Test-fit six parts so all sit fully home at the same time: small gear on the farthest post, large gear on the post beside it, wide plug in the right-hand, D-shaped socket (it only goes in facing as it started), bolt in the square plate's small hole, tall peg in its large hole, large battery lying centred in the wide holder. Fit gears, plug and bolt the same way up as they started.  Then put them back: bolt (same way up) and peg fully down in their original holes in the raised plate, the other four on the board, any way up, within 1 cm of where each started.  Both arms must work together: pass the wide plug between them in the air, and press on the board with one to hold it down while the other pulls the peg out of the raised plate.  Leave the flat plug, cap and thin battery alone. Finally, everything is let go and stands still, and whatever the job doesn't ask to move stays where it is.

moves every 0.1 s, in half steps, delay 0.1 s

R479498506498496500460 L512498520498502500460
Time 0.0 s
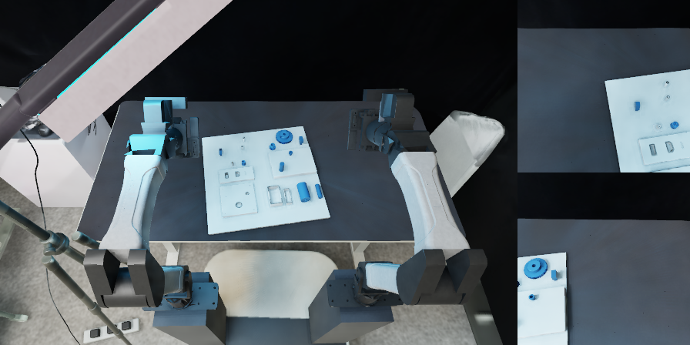C557 R570671383498563578600500503074 L445676379501567574600499500074

R458496513498492500460 L523496539496502500460
R435496518496490498475 L537500561492504499460
R423506521490490497500 L542512570488504501464
R438512517488494499509 L531516556488500501486
R440512517488496499500 L530526550486500502500
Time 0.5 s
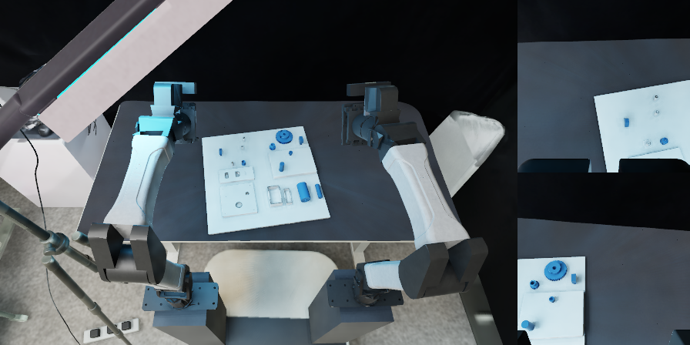C557 R560668385492563578599499511037 L450672389504567574600498497000

R433510518488496497500 L530532550484500502500
R419508520490494497500 L537542559482502502500
R446512514492498497500 L525542539484500502500
R448522510488498497500 L519560524480500502500
R442528509484496496500 L516576516477500503500
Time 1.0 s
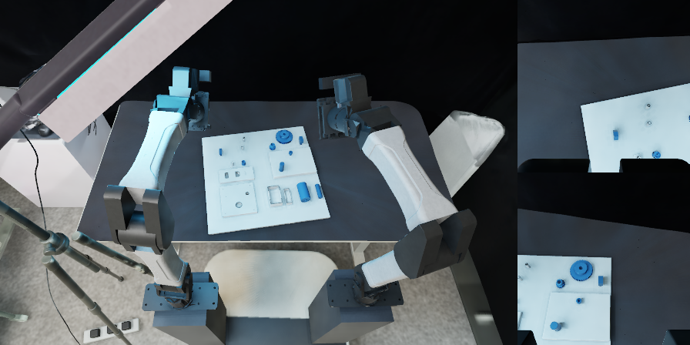C557 R545668389486567573598499519033 L457676401505573569600498494000

R424534513482492496500 L520594519475502503500
R427556507481490494500 L518606514475504503500
R437570503481490494500 L514606514477504503500
R444580499479490491500 L513608510477504503500
R451586502481490492500 L512622499473506503500
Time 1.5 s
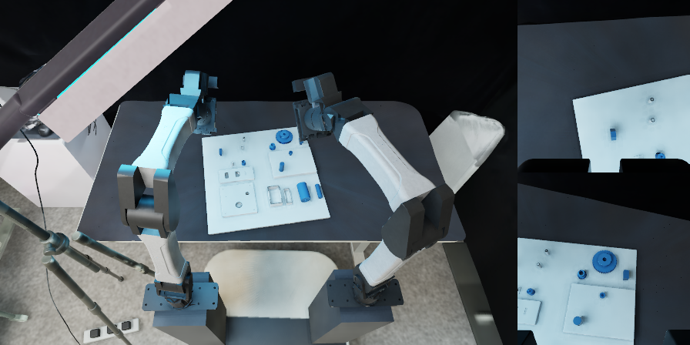C557 R531675391483574565596499528033 L459689406505579562600498493000

R455592505483488494500 L511630493471508503500
R462596501485488494500 L510632487471508503500
R473612493481484494500 L506624485473508503500
R478628485475482491500 L504616480473508503500
R482628482475482489500 L503606478476508501500
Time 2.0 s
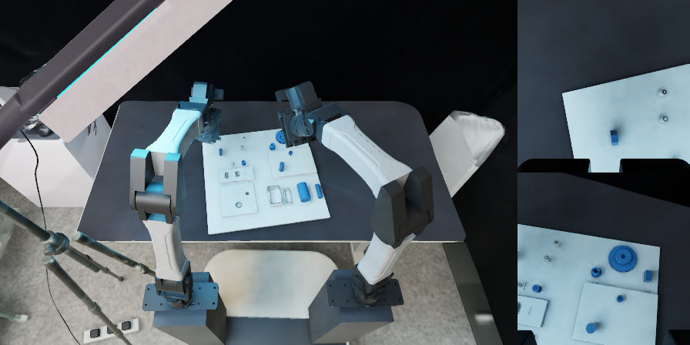C557 R524688394480577560594499534033 L460705409505584554600499492000

R488598480479486491500 L503584478480506502500
R492586481483486492500 L501576476482506502500
R496578483485488494500 L501572478482506502500
R498584482483488494500 L501574476482506502500
R502586480481490492500 L501574474480506502500
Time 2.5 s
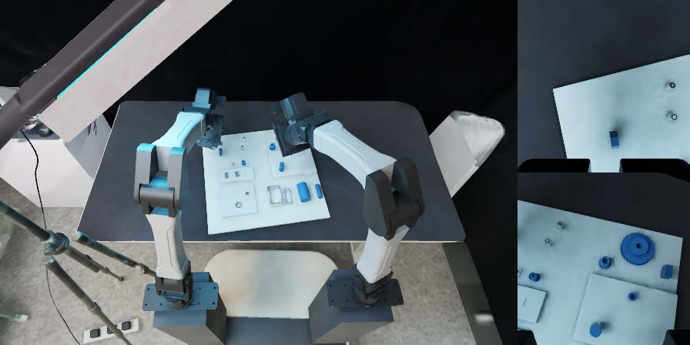C557 R521700394477581554592499540033 L460713409506586551599499490000

R504572480485492494500 L499566474482504500500
R504564482487492494500 L499556474484504500500
R504558480487492494500 L501550476486504500500
R504560480485492494500 L501548474486504500500
R506562481485494492500 L499548474486504500500
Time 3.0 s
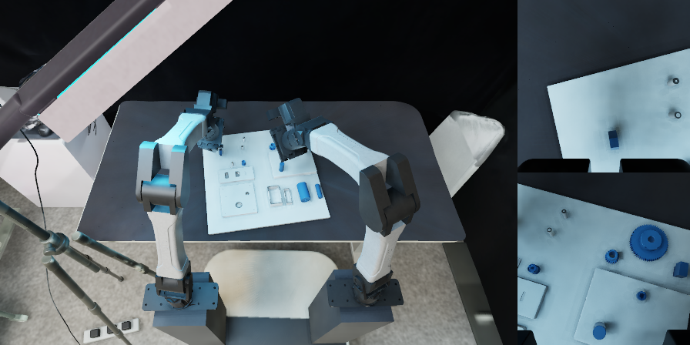C557 R521705394475582551590500544033 L460716409507587549599499489000

R506564481487494492500 L499550474486504502500
R508562481487494494500 L501542478488502501500
R509556479487496494500 L499524488492502501500
R508550481487498494500 L500506496
R510544481487498494500
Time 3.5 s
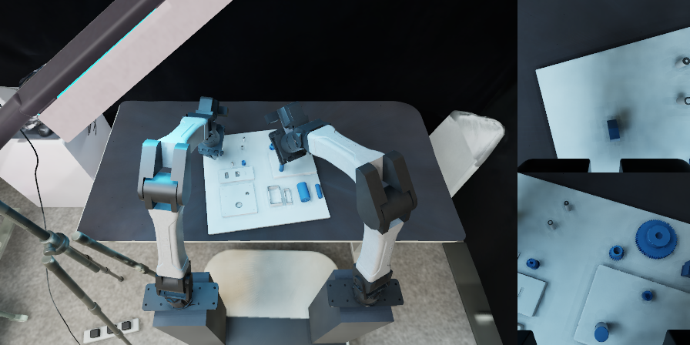C557 R520709394475584549589500546033 L460722406507590543599498488000

R510542483489498495500
R510542483489498495500
R510542483489498495500
R510536485491500495500
R507522491494500497500
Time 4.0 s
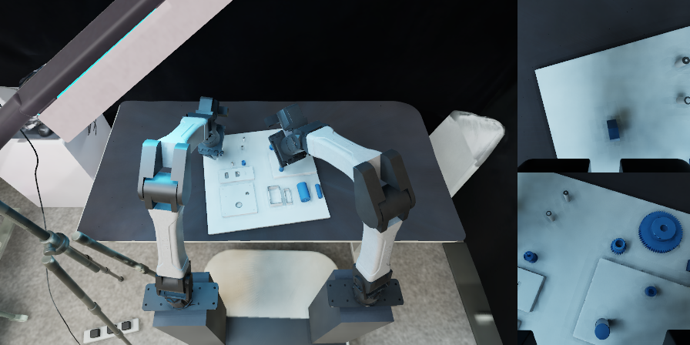C557 R520712393475585546588500547033 L460722406507590543599498487000

R504508497
hold
hold
L500496504
L500496504
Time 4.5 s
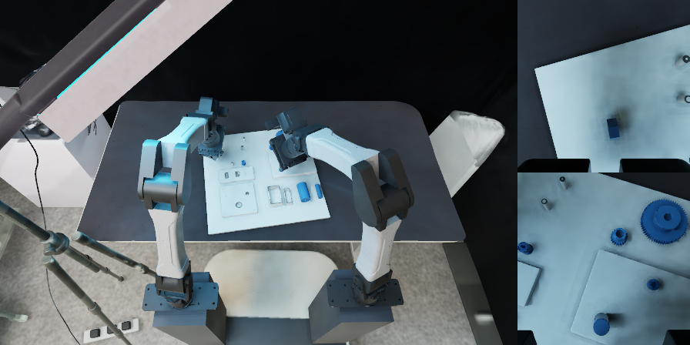C557 R521715391476587544588500547033 L460722405507590543599498487000

L500496504
R495510509 L504510502
R488522517 L508522501
R487534521 L506532501
R487534521 L503542492
R488516517 L502542484494502501500
R488506517 L502538482494502501500
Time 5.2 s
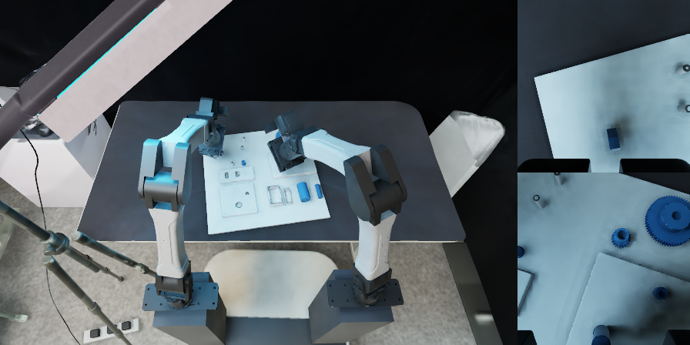C557 R520721393477587543588500547033 L461724407507589545599498487000

R487500521 L504532484
R488498519 L504528486
R488498517 L502530482
R488494517 L503534478
R488492519 L503534478
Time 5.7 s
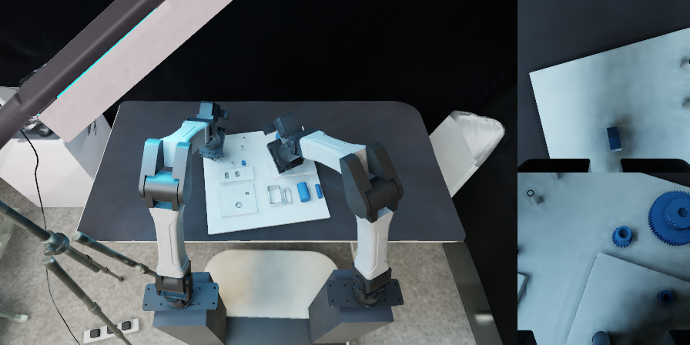C557 R520724394477588542588500547033 L461726407507589545599498487000

R488488517 L501530476
R488488517 L502528480
R488486517 L502524480
R488486517 L502522482
R490488513 L502522482
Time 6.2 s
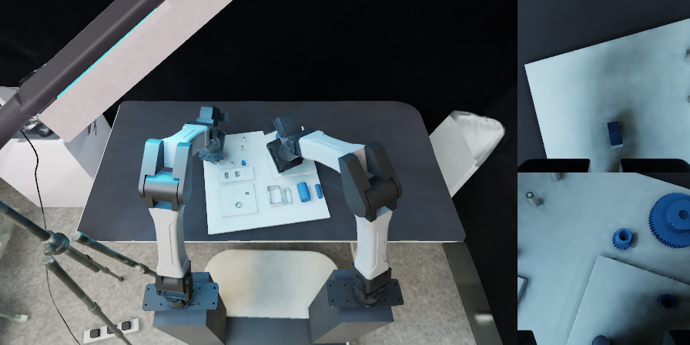C557 R519724395477587543588500547033 L460729405507589545599498487000

R493492507 L502522482
R496496502 L502522482
L502522482
L502522482
L502522482
L502522482
L502522482
L502522482
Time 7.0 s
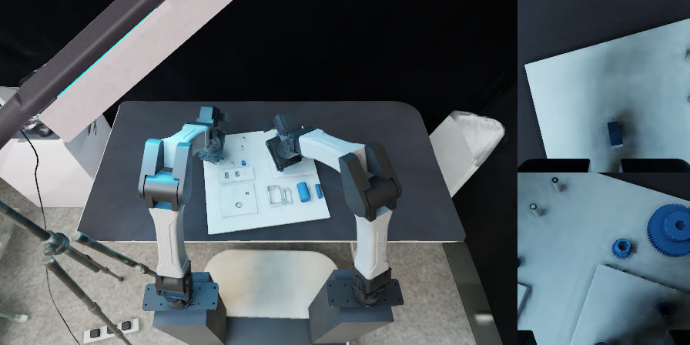C557 R519722396476586544588500547033 L460729405507589545599498487000

L502522482
L502522482494500501500
L502522482494500501500
R500500500500500500467 L502522482494500501500
R500500500500500500467 L502522482494500501500
R500496500500500500481 L502522482494500501500
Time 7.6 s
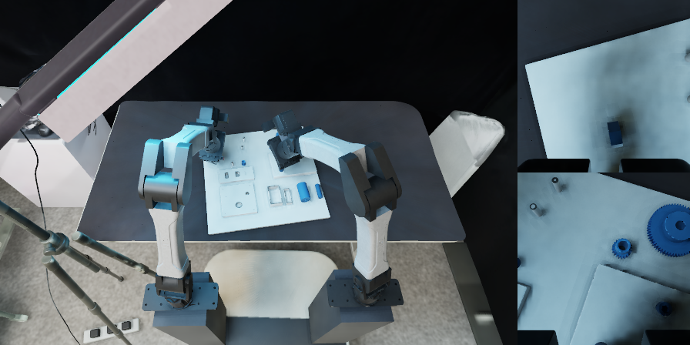C557 R519722396476586544588500547016 L460729405507589545599498487000

R500492500502500500487 L502522482494500501500
R502488498502500500487 L502522482494500501500
R502484498504500500487 L502522482494500501500
R502480498 L502522482494500501500
R502476498506500503490 L502522482494500501500
R502472498506500503490 L502522482494500501500
R502468498506500503490 L502522482494500501500
R502466498508500503490 L502522482494500501500
R502460498508500503490 L502522482494500501500
R500444504511500505490 L502522482494500501500
R497428510513500506490 L502522482494500501500
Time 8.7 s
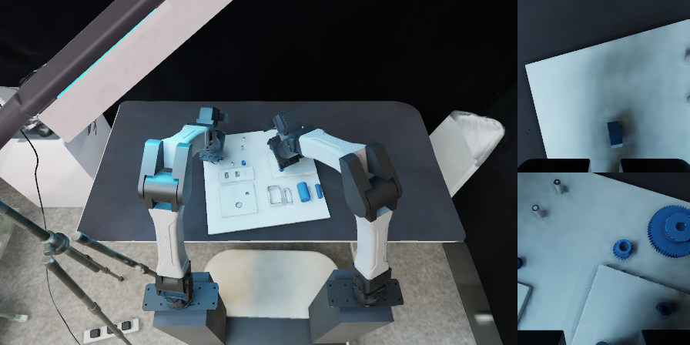C557 R518721396475586544588501547014 L460729405507589546599498487000

R495432505511500505490 L502522482494500501500
R496440500509498505490 L502522482492500501500
R477450475507490505490 L502522482492500501500
R460456451507484505490 L502522482492500501500
R456462448508482503490 L502522482492500501500
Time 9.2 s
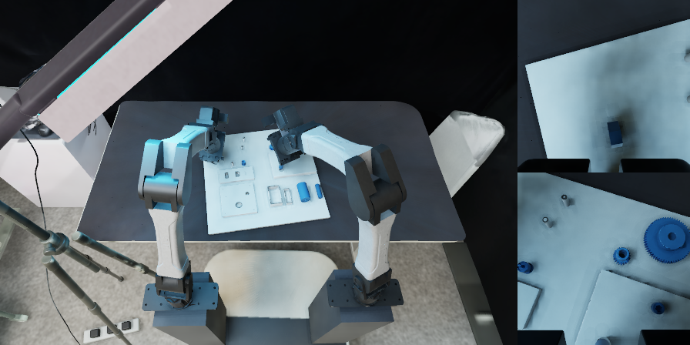C557 R518716397474585546588501548014 L460729405507588546599498487000

R451474438506480503490 L501506492496500502500
R454488434506480503490 L502494500500500500500
R449496425503478504490 L501480510504500498500
R445492423505478505490 L501466512
R443488425505478505490 L502450516506500499500
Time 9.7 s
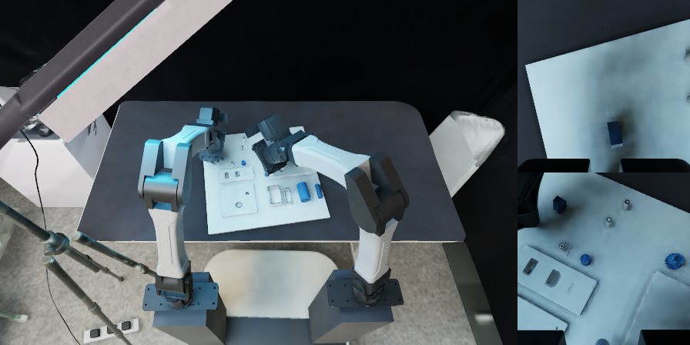C557 R505713386465582545580501561014 L460729405507589546599498487000

R445488425505478505490 L503436525510500499500
R445492425505480505490 L503424529516498498500
R447494425505480505490 L503416525516496498500
R454496430505482505490 L502412518516494498500
R461506439505484505490 L499388524522490499500
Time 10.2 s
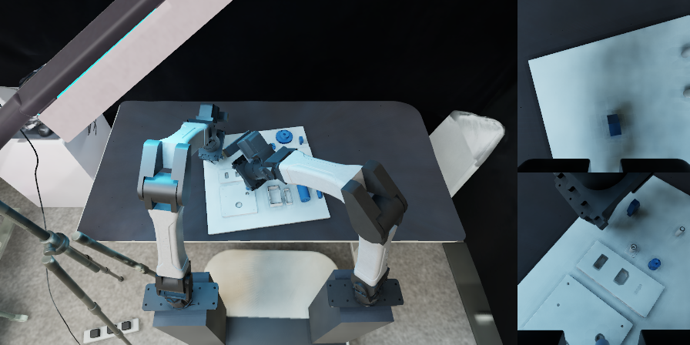C557 R490712372455579541568501573014 L460726404507590543599498487000

R469516444505484505490 L499366528529486497500
R483518456504488502490 L499374528528486499500
R498522468502492498490 L491370525530484500500
R506524481 L484372516526484499500
R510530485502496498490 L479368510526482499500
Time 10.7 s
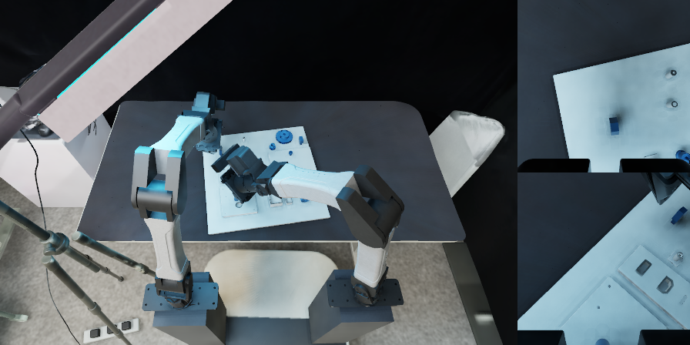C557 R482715365448576539561501579014 L460712405505586550600498492000

R512528483 L469362504528480499500
R514526482499496494490 L461364493528478501500
R512520483499496494490 L454370484526478501500
R512518483498496496490 L439390472524478501500
R512518483499496494490 L430410461520478502500
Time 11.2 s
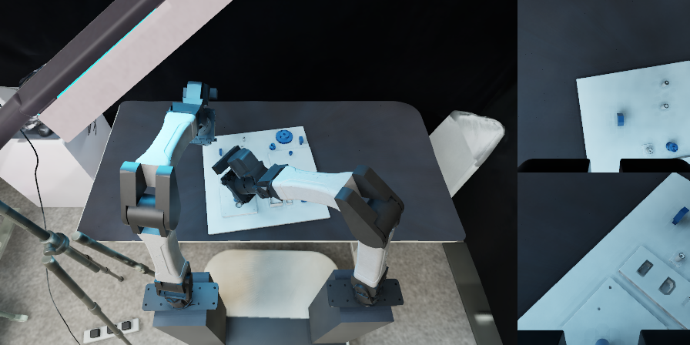C557 R482716365447575540561501579014 L456695401501582557600499500000

R512518483499496494490 L426428445514478502500
R510512487 L443456451508484503500
R507506493 L441472453510484503500
R504502497 L434480448512484503500
L422478442514482502500
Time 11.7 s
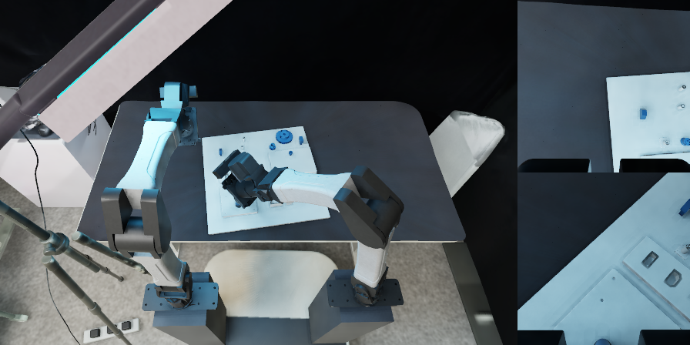C557 R483719363448577538560501580014 L447687394496578562600499508000

L426472449518484502500
R500496500 L441472457518490502500
R500494502 L454478462514494502500
R500494502 L464480467512496501500
R502494502 L474480479510496501500
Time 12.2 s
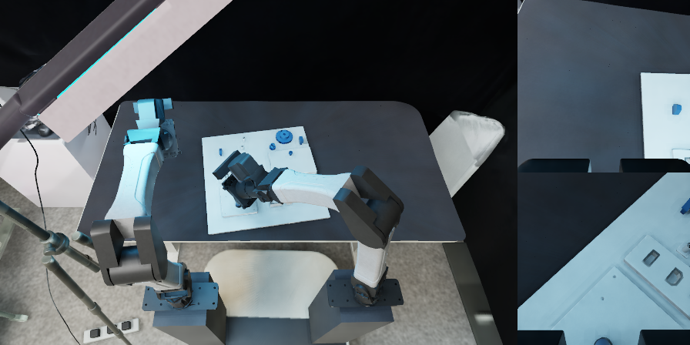C557 R484719363448577538559500580014 L433686384488574566598499519000

R500494502 L480480481510498501500
R500494502 L480480483510498501500
R500494502 L478482483510496501500
R500494502 L480480485510496501500
R500494502 L482480484508498501500
